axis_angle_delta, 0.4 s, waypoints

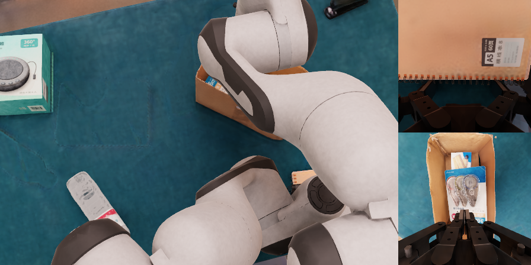R 568 -238 221, 0 0 -100, -74 68 0, 1. L 247 -279 11, 0 0 -100, -99 11 0, 85. Camera 118 -33 1252, 29 -6 -95, -21 -98 0

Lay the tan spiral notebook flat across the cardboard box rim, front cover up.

right position: 0.0 0.0 0.0; gripper: 4.1
left position: -0.1 0.0 0.0; rotation: -0.08 0.29 -0.95 0.9; gripper: 8.5
